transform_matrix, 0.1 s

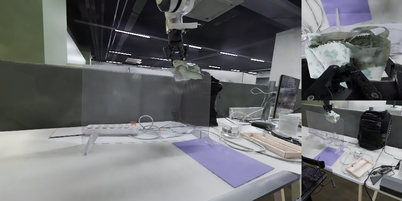R 635 -88 426, -4 -16 -99, 26 95 -16, 54. Camera 50 316 290, 91 -40 -10, -40 -92 5
matrix: -0.964 0.263 -0.044 0.635 0.267 0.951 -0.156 -0.088 0.000 -0.162 -0.987 0.426; gripper: 0.054

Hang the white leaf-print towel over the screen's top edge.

matrix: -0.964 0.262 -0.048 0.636 0.267 0.952 -0.149 -0.087 0.006 -0.156 -0.988 0.425; gripper: 0.088
